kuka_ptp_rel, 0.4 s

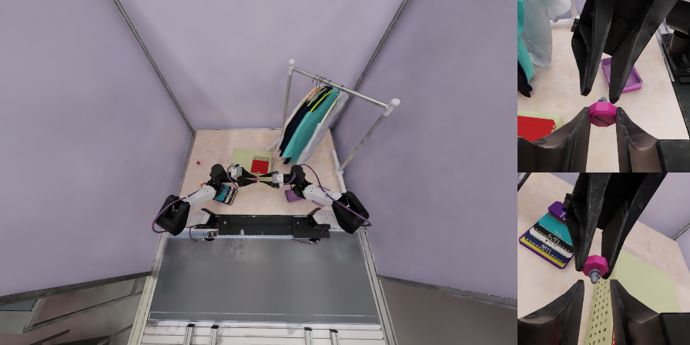R joints 36 71 26 43 -54 -32, 199 -5 207, -1 100 -1, 87 1 50, 26. L joints -28 70 24 48 62 2, 200 34 205, 1 -100 2, -100 -1 -7, 23. Camera -164 -15 962, 47 3 -88, 1 -100 -3

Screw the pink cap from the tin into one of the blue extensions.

R: PTP_REL {A1 9.07, A2 8.76, A3 0.47, A4 2.95, A5 9.47, A6 -16.76}
L: PTP_REL {A1 5.36, A2 -7.79, A3 -0.93, A4 -13.68, A5 -0.92, A6 -6.77}
L: GRIP(0.0)
